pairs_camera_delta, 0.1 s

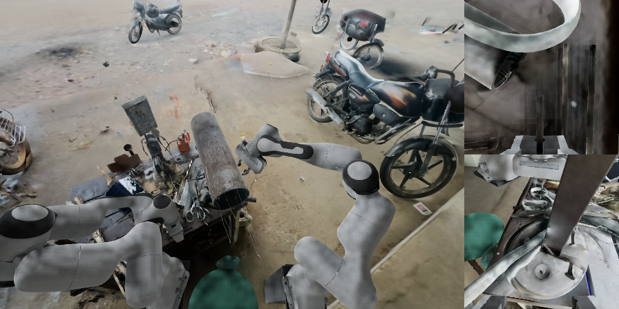R 59 75 1097, -52 78 34, -60 -62 50, 45. L -300 387 1037, 0 66 75, 48 66 -58, 4. Camera 1072, 0 -62 -78

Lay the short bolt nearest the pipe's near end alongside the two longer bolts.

R: position x=+0 y=+0 z=+0 grip=+1 | L: position x=+2 y=-1 z=+0 rotation rx=+1.0 ry=+1.3 rz=+0.8 grip=-4
